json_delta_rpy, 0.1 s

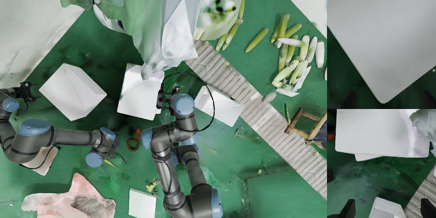R 412 -255 653, 3 12 -99, 99 -15 1, 87. L 450 736 274, 9 -31 -95, -99 -17 -4, 87. Camera 452 -213 1565, -10 0 -99, 1 -100 0

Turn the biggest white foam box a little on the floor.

{"right": {"position": {"x": 14.4, "y": 16.6, "z": -8.1}, "rotation": {"roll": 0.6, "pitch": 0.0, "yaw": 0.5}}, "left": {"grip": 1.00}}
